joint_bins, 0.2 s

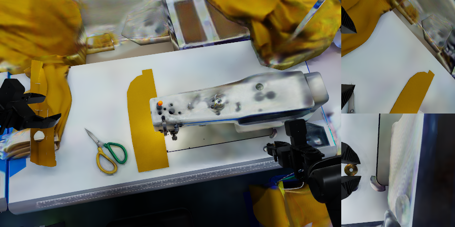R joints 67 -59 -71 -122 -77 69 5, 278 -538 40, 40 2 -91, 5 -100 1, 19. L joints -61 57 -44 -112 53 73 -31, 516 190 140, 35 -50 -79, -82 -57 0, 80. Camera 187 -150 955, 29 -5 -96, -17 -99 0

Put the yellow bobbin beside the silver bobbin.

109 131 143 120 82 134 71 0 128 128 128 128 128 128 128 216
